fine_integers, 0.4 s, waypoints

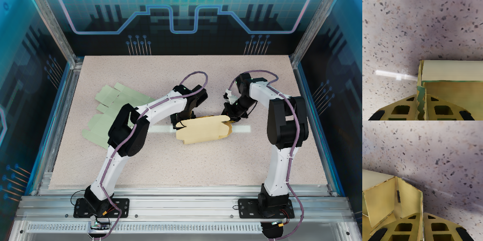R 363 -181 30, -8 43 -90, 14 -89 -43, 1. L 330 6 32, 6 5 -100, 15 -99 -4, 6. Camera -167 7 946, 50 0 -86, 0 -100 0
36265,-18125,3008,-26870,-2188,654,93,32953,559,3182,-30848,-2362,-1003,611

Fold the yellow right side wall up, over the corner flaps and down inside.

35855,-14726,5208,-28944,-2253,444,0,32748,820,3170,-30729,-2339,-921,0
